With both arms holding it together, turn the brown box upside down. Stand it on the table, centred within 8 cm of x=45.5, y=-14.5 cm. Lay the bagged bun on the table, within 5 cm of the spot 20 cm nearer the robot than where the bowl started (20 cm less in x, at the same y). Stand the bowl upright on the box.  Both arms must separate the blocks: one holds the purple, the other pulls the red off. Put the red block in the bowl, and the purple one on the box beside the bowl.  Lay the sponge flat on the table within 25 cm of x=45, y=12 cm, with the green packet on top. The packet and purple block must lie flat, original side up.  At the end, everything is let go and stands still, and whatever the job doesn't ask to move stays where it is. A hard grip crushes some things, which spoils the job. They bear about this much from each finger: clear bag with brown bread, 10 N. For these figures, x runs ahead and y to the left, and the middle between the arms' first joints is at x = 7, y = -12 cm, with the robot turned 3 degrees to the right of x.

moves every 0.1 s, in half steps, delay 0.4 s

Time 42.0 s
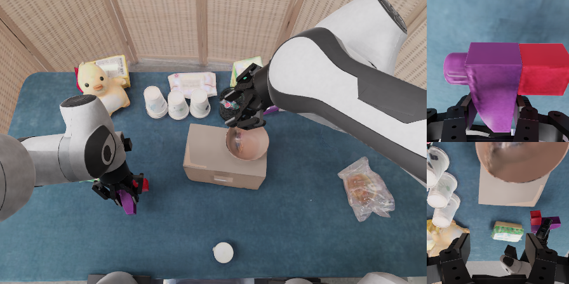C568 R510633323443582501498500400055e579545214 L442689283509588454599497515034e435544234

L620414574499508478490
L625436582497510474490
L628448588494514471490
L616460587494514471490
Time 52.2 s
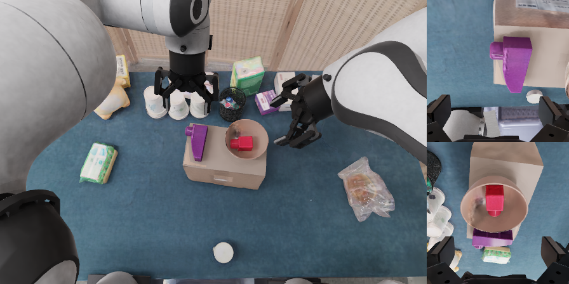C568 R534634315450586500500500400084e584547201 L485644328494589454599501488085e447550252

hold
hold
hold
hold
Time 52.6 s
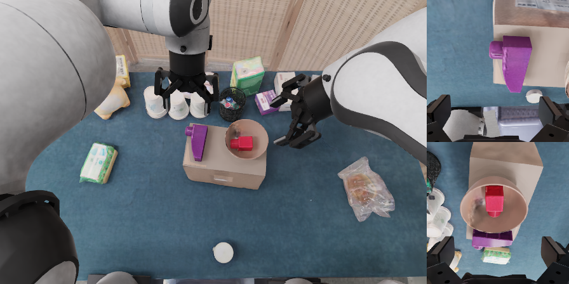C568 R534634315450587499500500400084e584547202 L485644328494589454599500488085e447550252

done
